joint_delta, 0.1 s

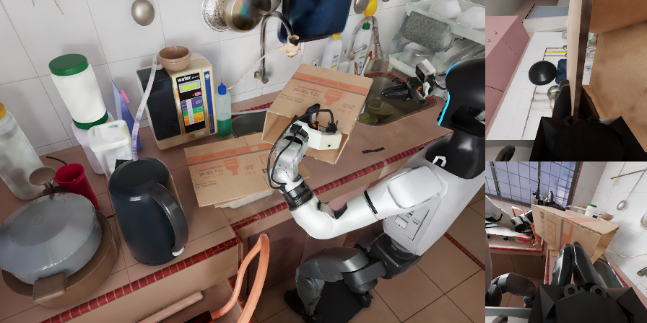R joints -4 -68 -27 -31 72 23 49, 231 -102 307, 38 93 -1, 90 -36 25, 0. L joints -32 45 19 1 -11 -49 -66, 284 122 315, 44 -90 8, 3 -7 -100, 3. Camera -125 648 747, 58 -43 -69, -59 -81 0

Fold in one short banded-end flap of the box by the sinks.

R501503501500500500500500 L498502505505494501503497
